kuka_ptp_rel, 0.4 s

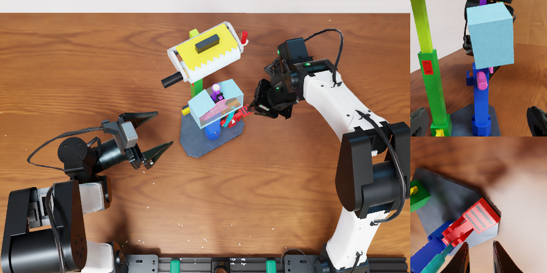R joints 14 117 85 -47 -27 30, 396 -89 83, 7 48 -88, -25 -84 -48, 17. L joints 9 93 17 78 73 -1, 298 138 189, 46 -89 0, -89 -46 -2, 74. Camera 29 36 909, 33 0 -94, 0 -100 0

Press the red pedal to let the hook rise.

R: PTP_REL {A1 -1.43, A2 -1.64, A3 3.12, A4 -5.42, A5 -0.43, A6 -1.64}
R: GRIP(49.8)
L: PTP_REL {A1 0.07, A2 0.05, A3 0.03, A4 0.01, A5 0.12, A6 0.00}
L: GRIP(74.8)
